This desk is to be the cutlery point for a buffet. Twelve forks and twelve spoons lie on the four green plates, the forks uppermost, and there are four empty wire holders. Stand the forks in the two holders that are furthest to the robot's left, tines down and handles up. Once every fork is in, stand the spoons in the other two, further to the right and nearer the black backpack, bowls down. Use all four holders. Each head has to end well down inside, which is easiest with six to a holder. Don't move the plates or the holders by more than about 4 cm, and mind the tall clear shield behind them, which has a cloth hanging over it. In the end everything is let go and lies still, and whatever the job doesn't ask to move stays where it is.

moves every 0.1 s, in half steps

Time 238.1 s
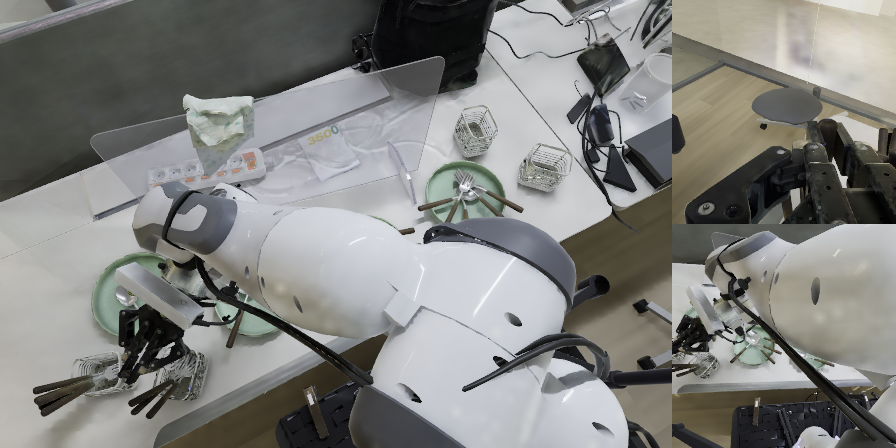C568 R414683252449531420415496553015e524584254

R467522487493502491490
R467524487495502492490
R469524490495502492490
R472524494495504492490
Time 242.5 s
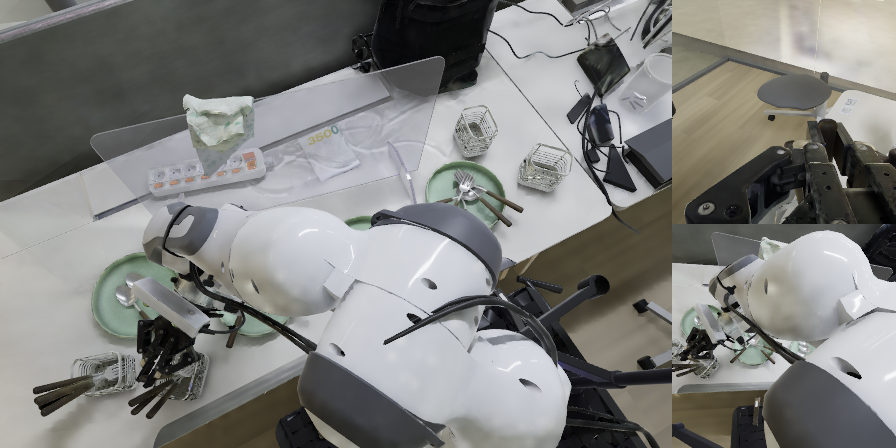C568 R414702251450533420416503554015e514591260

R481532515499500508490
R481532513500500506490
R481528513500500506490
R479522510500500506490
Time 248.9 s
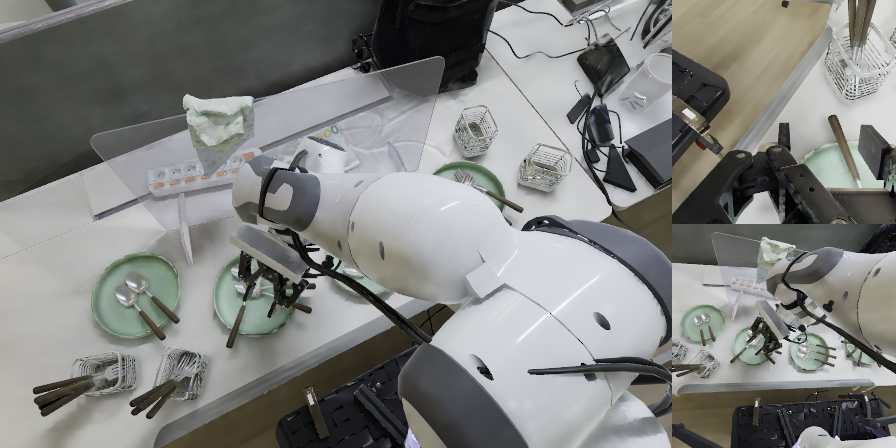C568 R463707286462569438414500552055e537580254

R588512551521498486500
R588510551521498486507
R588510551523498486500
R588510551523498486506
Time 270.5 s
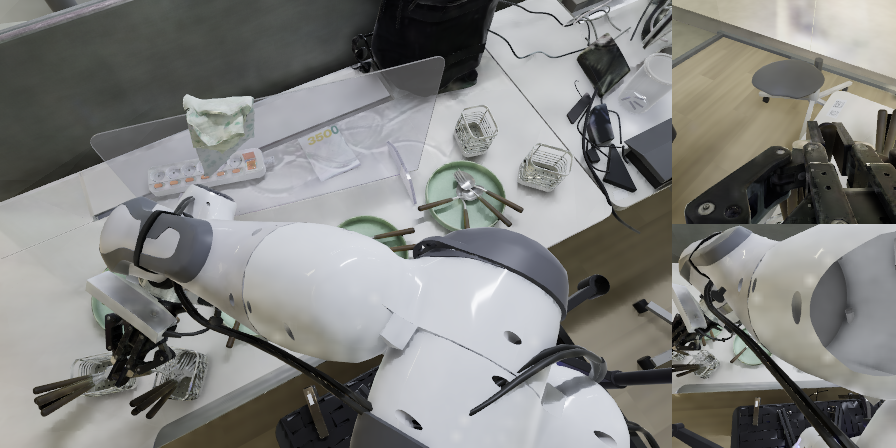C568 R410685251452544424416500554015e523583251

R506502496
R506502496
R504502498
hold
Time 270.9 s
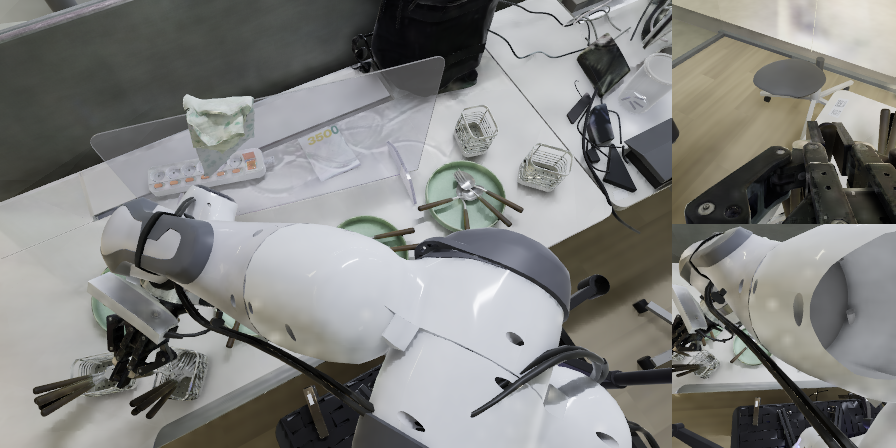C568 R410685251452544424416501554015e523583251

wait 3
R500516498
R502530496
R502548500
R500560504
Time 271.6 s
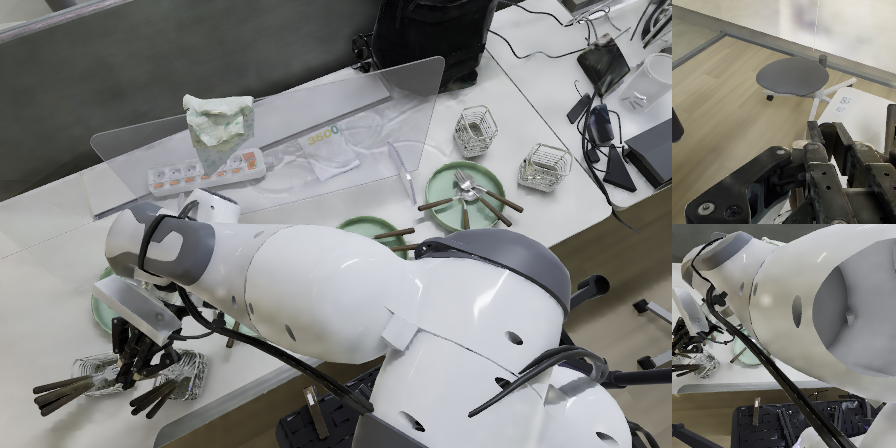C568 R412688250453545424416502554015e523583251

R495570510
R493572512
R489558511500500506490
R485550511499502508490
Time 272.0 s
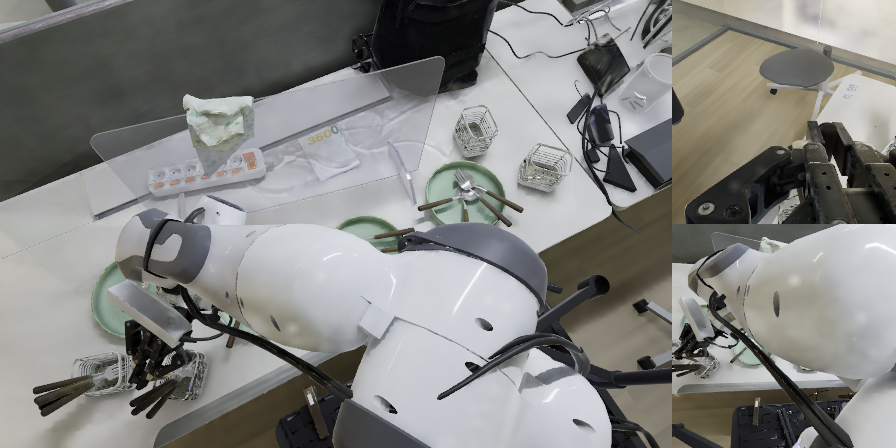C568 R414696250454546424415503553015e520585253

R483542511499502508490
R481538513501502508490
R485540513501502508490
R485544513502502506490
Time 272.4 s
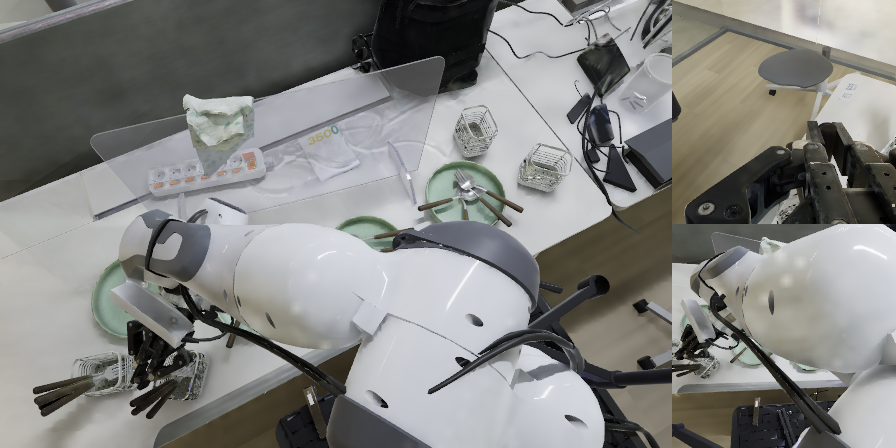C568 R414697250453545424416503554015e519586253

R485550513502500506490
R487556515502500506490
R489562515502500506490
R489560515502500506490
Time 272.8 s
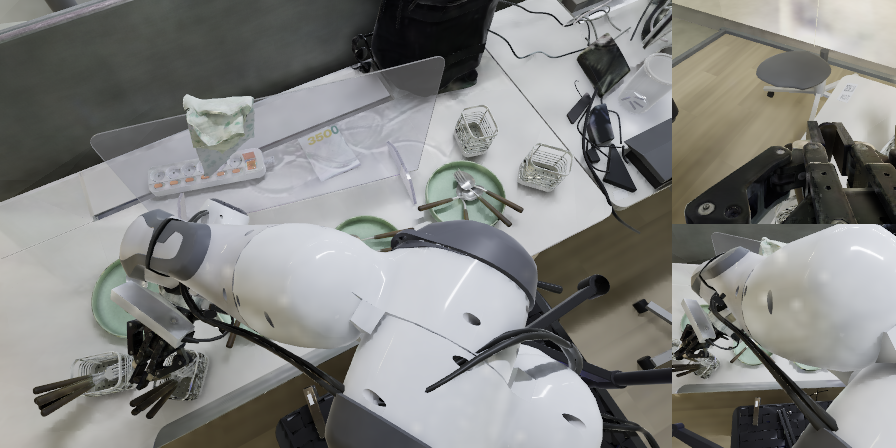C568 R413697250452544424416503554015e519586254

R491560515
R491560515
R493560516
R493560516
R493560516
R493560516
R493560516
R491544513
R489528513
R485512511
R483496509
R477482506
R472468504
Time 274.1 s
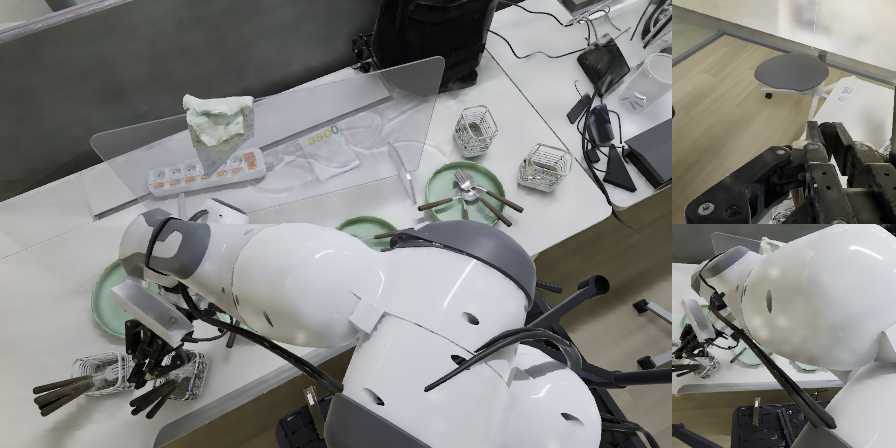C568 R412696251452544424416502554015e519586253

R470462500
R470462496
R476474496
R482486499
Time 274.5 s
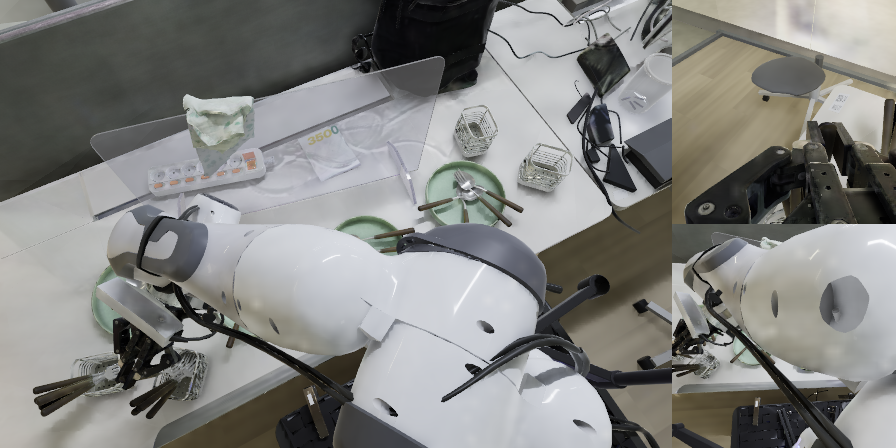C568 R410691250451544424416500554015e520585252

R486496501
R488500501
R488502501
R488502501
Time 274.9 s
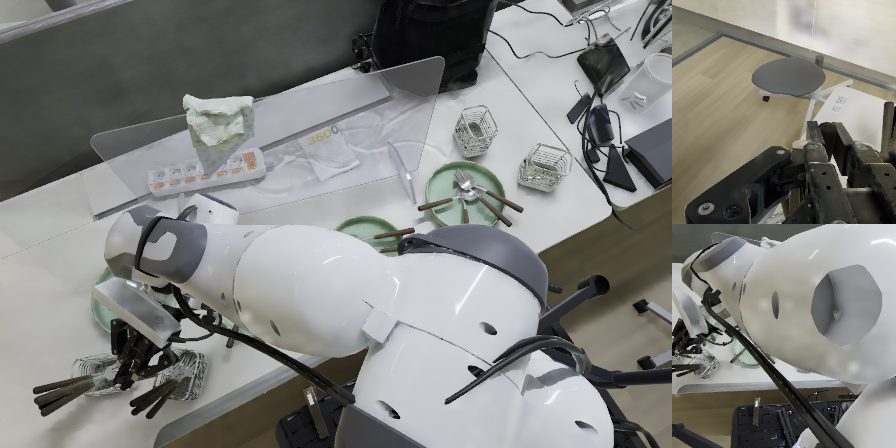C568 R409691250452544424416500554015e520585252

R490504503
R492506505
R496506506
R498508506
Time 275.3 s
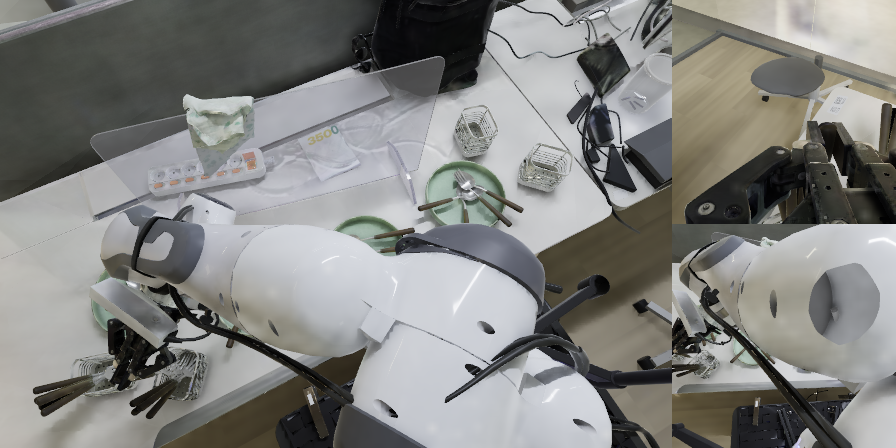C568 R408691250452544424416500554015e520585252

R498506504
hold
hold
hold
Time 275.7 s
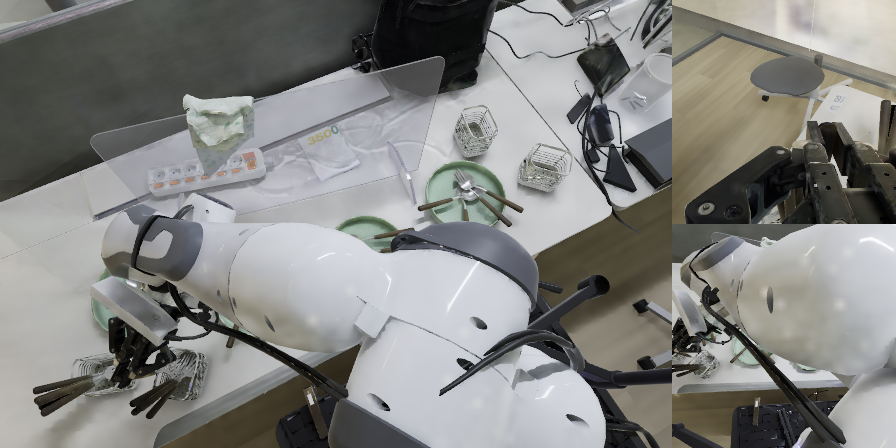C568 R408691250452544424416501554015e519586253

R502496498
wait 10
R502504498
R502510498
R502514498
R502520498
R502526498
R500530498
R500534500
R498536500
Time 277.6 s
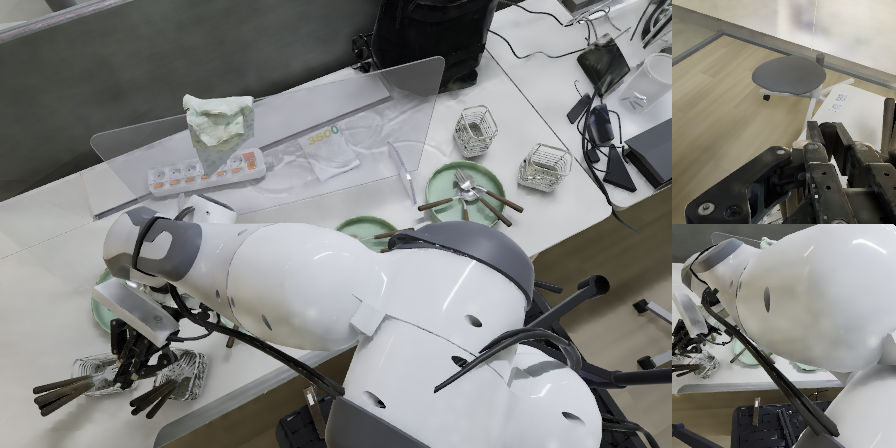C568 R408693250452544424416501554015e518586254

R496534502
R496534502
R494534504
R492532503
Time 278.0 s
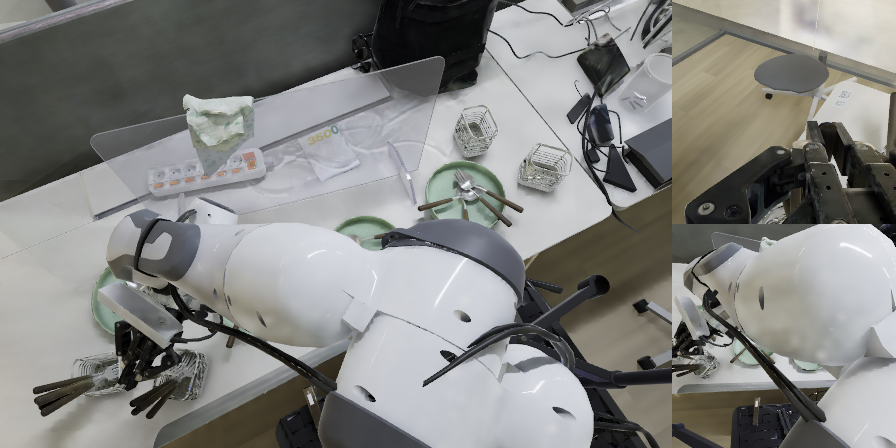C568 R409696250453544424415501553015e517587254

R490534503
R490534505
R488534505
R486534505
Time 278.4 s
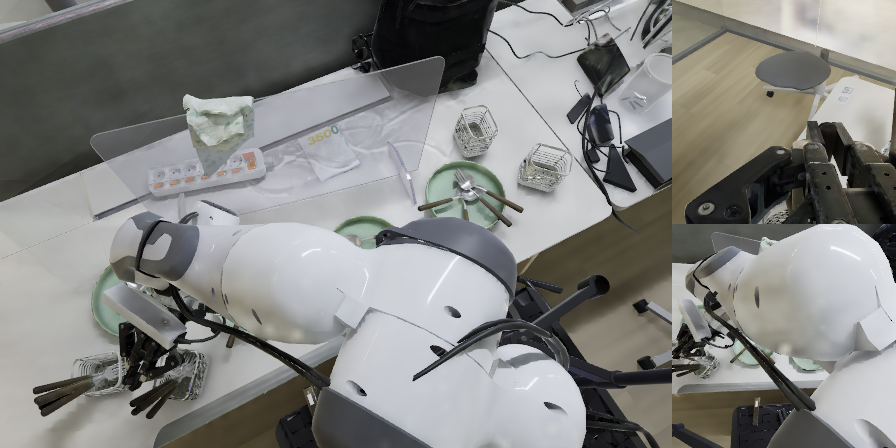C568 R410699250453544423415501553015e516588255

R486534505
R484532505
R482532505
R482532505
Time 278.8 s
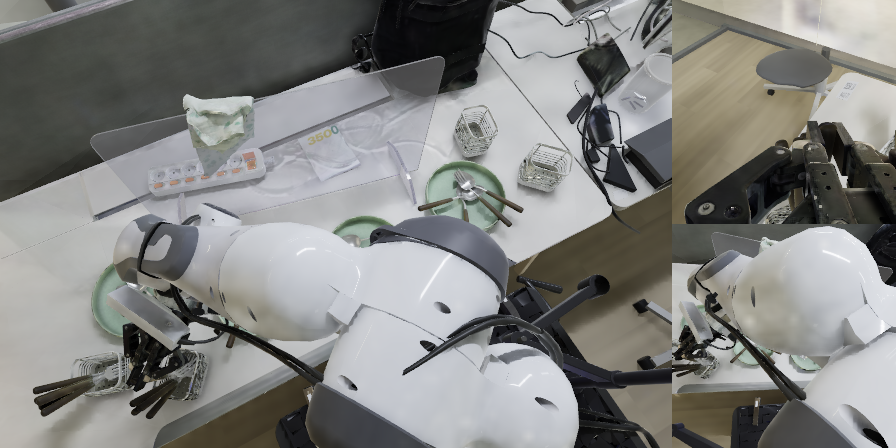C568 R410702250454545423415502552015e515589256

R480530504
R480526504
R479520506
R479516506
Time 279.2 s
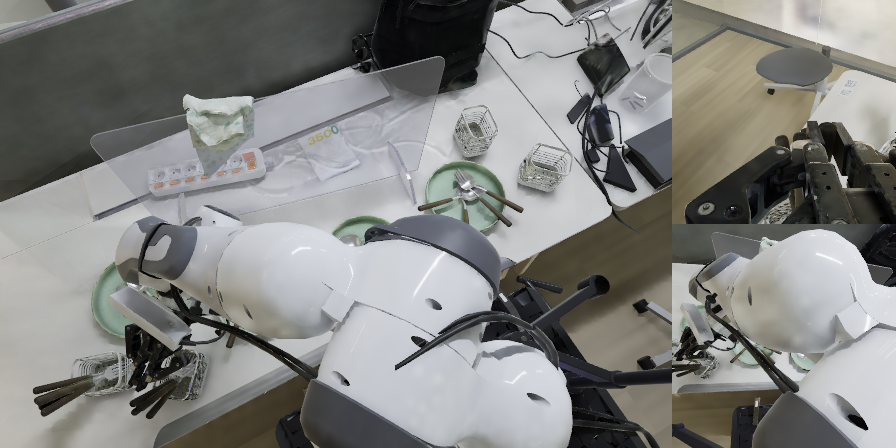C568 R410704250454545423415502552015e514589256

R481514507
R482514505
R482514505
R486512503
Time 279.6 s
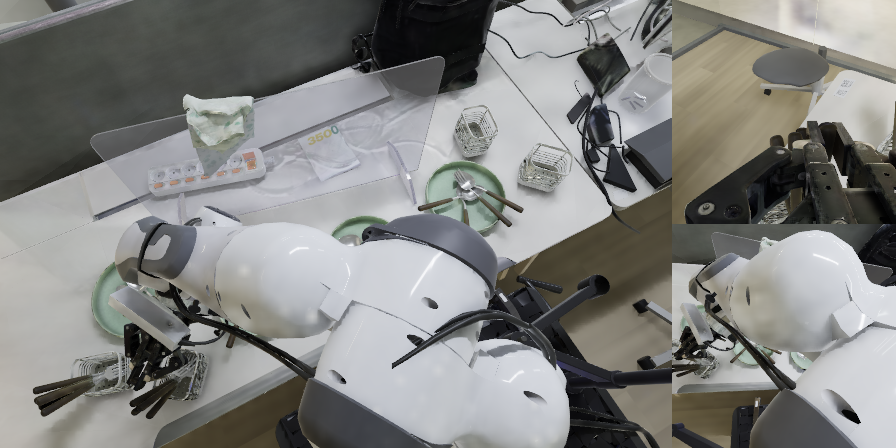C568 R409704250452544424416501554015e513590257

R490510503
R494506502
hold
hold
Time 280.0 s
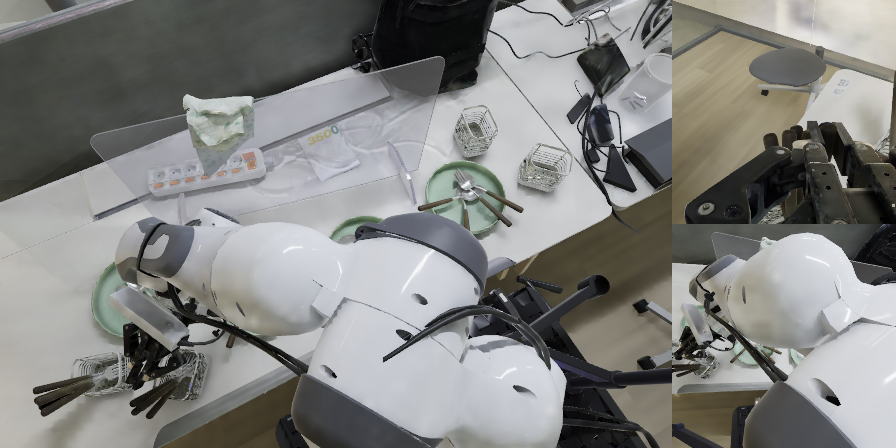C568 R408706250452544424416501554015e512591257

R502496500
R502496500
R502496500
R502496498
R502498498
R502498498
R502498500
R502498500
R502498500
R502498500
R502498500
R502498500
R502498500
R502498500
R502498498500500498516
R502498498500500498516
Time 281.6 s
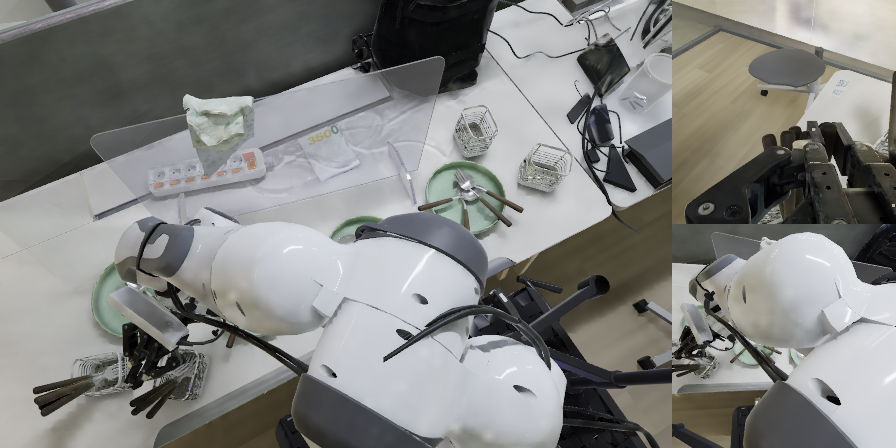C568 R407705250451544424416500554019e512591258

R504498498500500498516
R504500498500500498506
R504502498
R504502498
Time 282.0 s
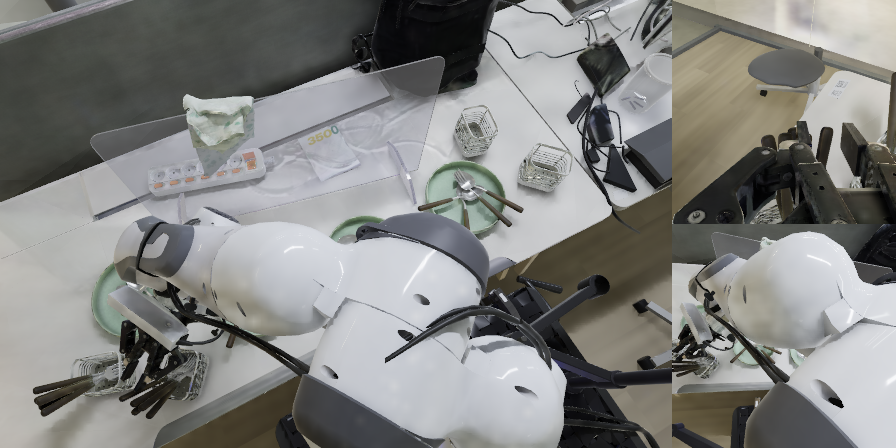C568 R407705250451544424416500554030e512591257

R504502498
R504502498
R504502498
R504502498
hold
R506488506
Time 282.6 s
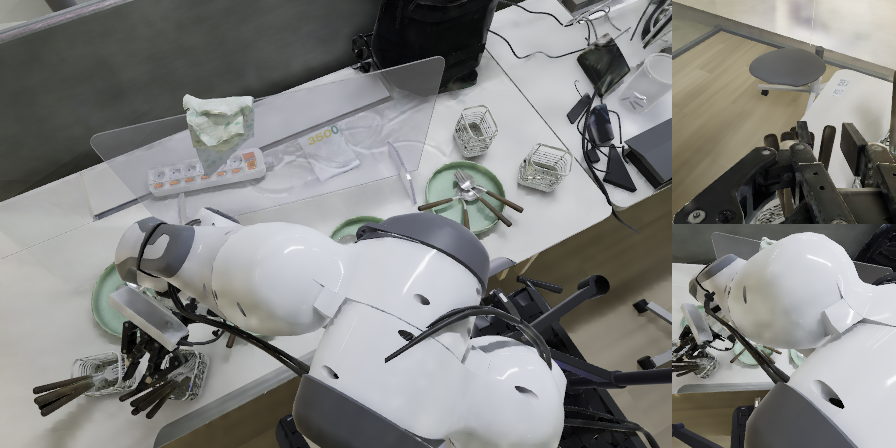C568 R408705250452544424416501554030e512591257

R509476513
R520458526502498500500
R533444537
R555446546502492500500
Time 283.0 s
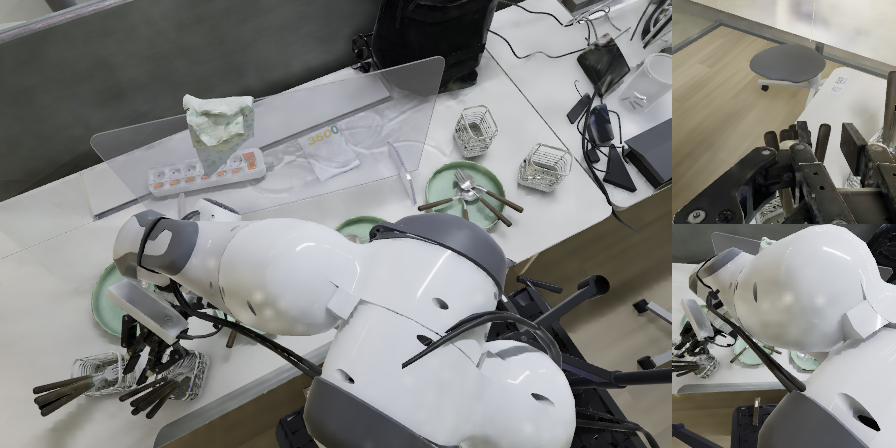C568 R410701254453546425416500554030e515589257

R572452550502488498500
R582462550502486496500
R587478549504484496506
R587490545504482496506
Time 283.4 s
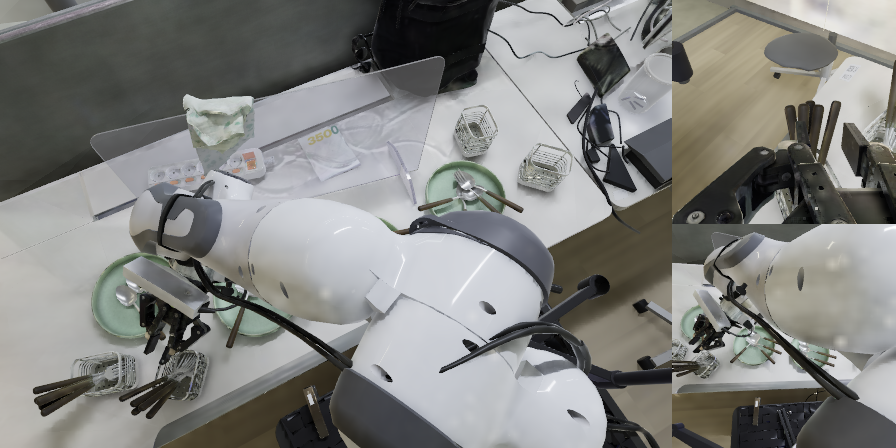C568 R421697262459551424412500548034e521585256

R587498543504480496500
R587504543504480498504
R587508543504478500500
R587508543506478500500
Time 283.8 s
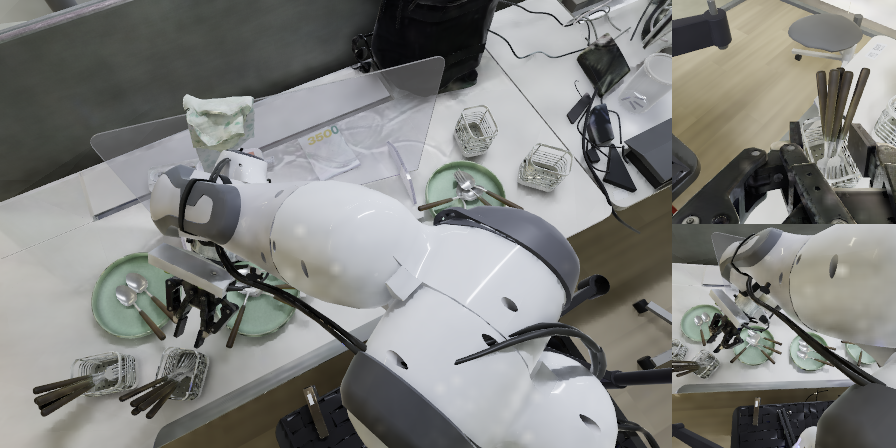C568 R434698270468556424409502540040e524585257

R587510543506476502505
R587508543506476502505
R585508543506476504500
R585508545508476505500
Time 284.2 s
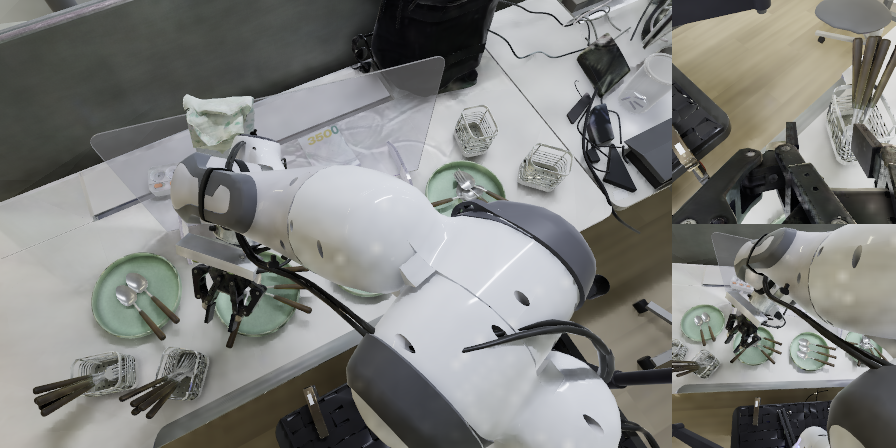C568 R445700276476560424405503532046e526584259

R585508545508476505500
R585508545506476504500
R587506545506476504508
R587506545506476504508
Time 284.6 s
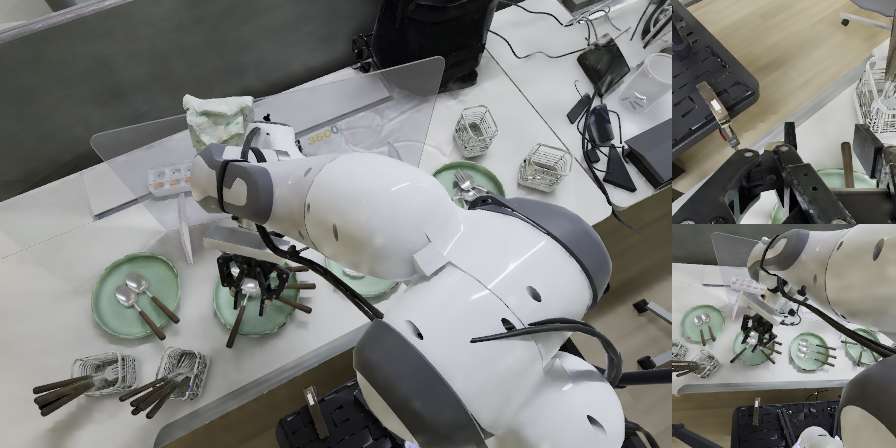C568 R460703284485565426402503522051e528584260

R585506545506476504506
R585506545506476504505
R585506545508474505505
R585506545508474505505
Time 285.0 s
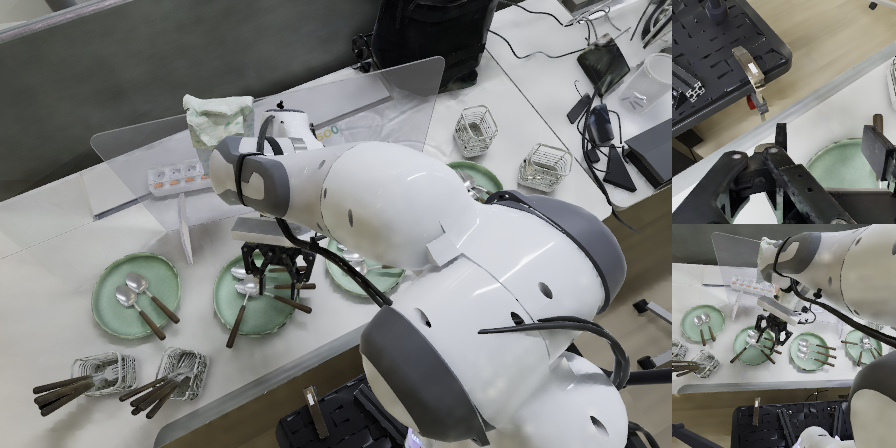C568 R471705291492570429401503514059e530584261

R587504545506476504500
R587504545506476506500
R587506545506476506500
R587506545506476506508
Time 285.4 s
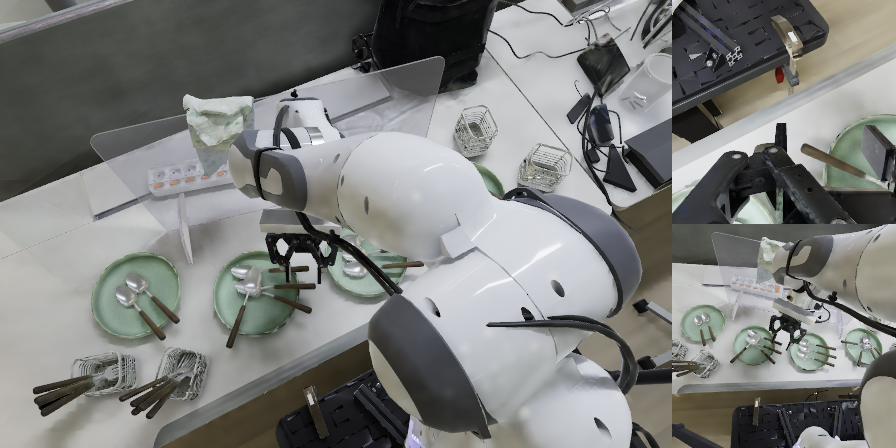C568 R483707299500574433400503504059e531584262

R587508545508476507508
R587508545508476507506
R587510545510476507505
R587512547510476507505
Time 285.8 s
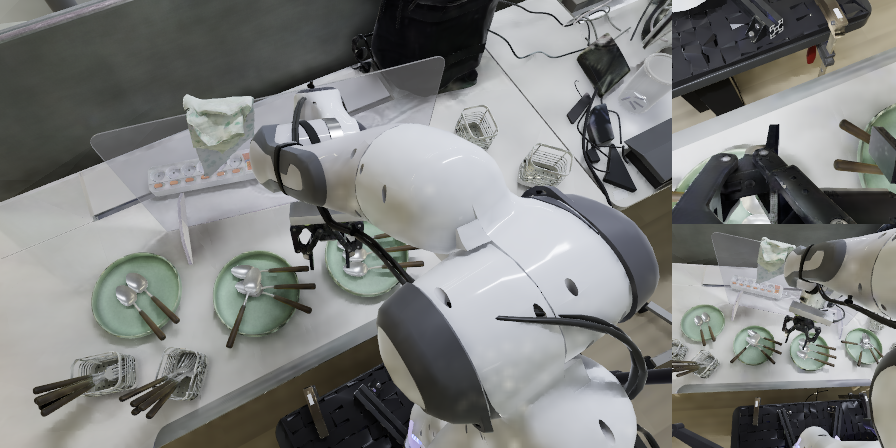C568 R498708307507578437400503492070e534583263

R585514547509476509500
R585514547509476509500
R585514549509476509500
R585514547509476509500
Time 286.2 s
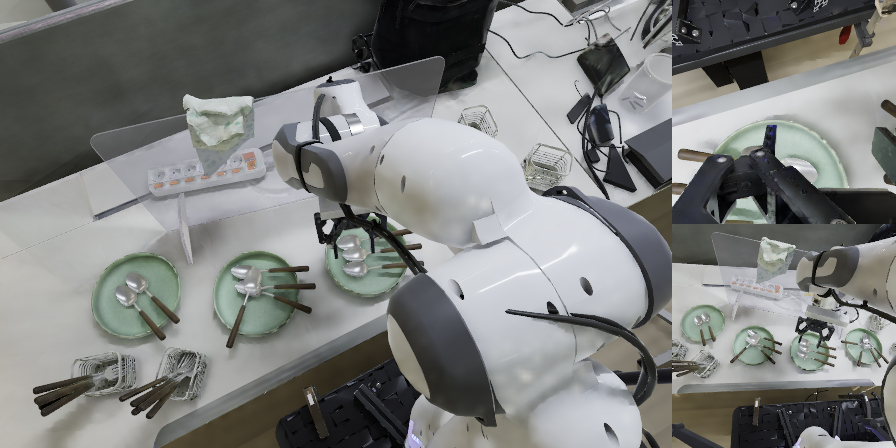C568 R510710315512582443402503483072e536583263

R587514547511476509508
R587514547511476509508
R587512547509476509506
R587512547509478509505
